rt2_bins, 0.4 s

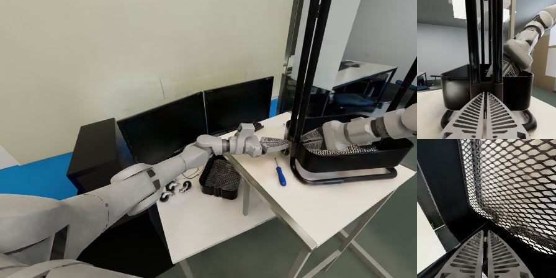R 644 -176 106, 49 60 -63, -70 -15 -69, 8. L 641 -130 105, 22 -97 -7, -98 -22 -1, 3. Base. Head 13 36. Camera 45 35 548, 79 22 -58, 20 -98 -9

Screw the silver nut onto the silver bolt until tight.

0 127 129 128 127 134 128 250 128 128 128 128 128 128 248 128 128 128 128 128
